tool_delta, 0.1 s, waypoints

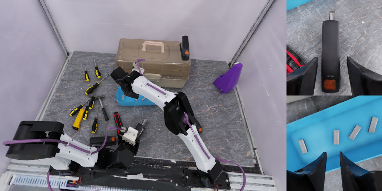R -39 777 526, 17 81 57, 95 2 -32, 24. L -32 790 282, 44 32 84, 88 2 -47, 47. Camera 854, 1 83 55, 100 -1 0

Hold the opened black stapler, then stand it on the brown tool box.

R499504519497503498499 L490499507497499500501
